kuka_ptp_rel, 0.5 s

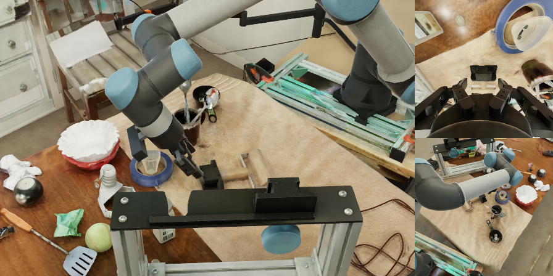R joints -192 -47 66 -78 -86 7, 642 25 91, -47 17 -86, -34 -94 0, 77. Camera 1086 731 910, -42 -62 -67, -83 56 0

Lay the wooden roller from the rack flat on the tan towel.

PTP_REL {A1 -0.01, A2 -0.02, A3 0.05, A4 -0.03, A5 -0.01, A6 -0.01}
GRIP(76.3)
